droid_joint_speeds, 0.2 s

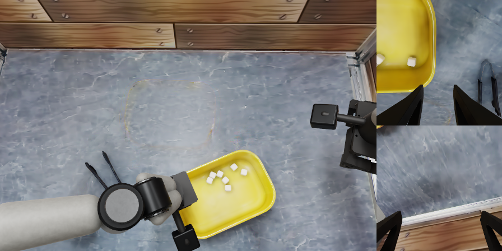R joints -74 66 -78 -97 11 35 -63, 423 -333 207, -1 0 -100, 96 -27 -1, 89. L joints -66 43 -90 -121 -32 13 -72, 308 41 125, 2 8 -100, -43 90 6, 34. Camera 254 -24 777, 33 4 -94, 4 -100 -3

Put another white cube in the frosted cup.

[0.00, 0.00, 0.00, 0.00, 0.00, 0.00, 0.00, 0.01, 0.11, -0.44, 0.06, 0.26, -0.11, 0.01, -0.08, 0.61]
